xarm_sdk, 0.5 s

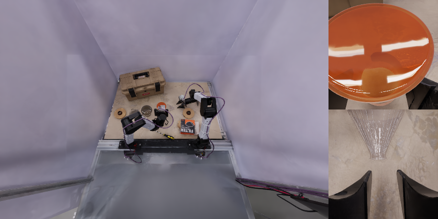R 382 -132 56, -8 91 -40, 98 15 14, 37. L 318 31 77, 98 -4 -19, -4 -100 1, 72. Camera -162 16 961, 48 -1 -88, 0 -100 1
right.set_servo_cartesian([382.4, -131.7, 55.5, 161.3, -64.9, 115.8])
right.set_gripper_position(362)
left.set_servo_cartesian([318.2, 31.3, 77.4, 175.4, -79.2, 2.3])
left.set_gripper_position(702)

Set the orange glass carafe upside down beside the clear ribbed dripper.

right.set_servo_cartesian([374.2, -130.8, 52.6, 165.9, -66.8, 111.5])
right.set_gripper_position(369)
left.set_servo_cartesian([312.6, 39.2, 56.5, 183.4, -79.1, -4.5])
left.set_gripper_position(309)
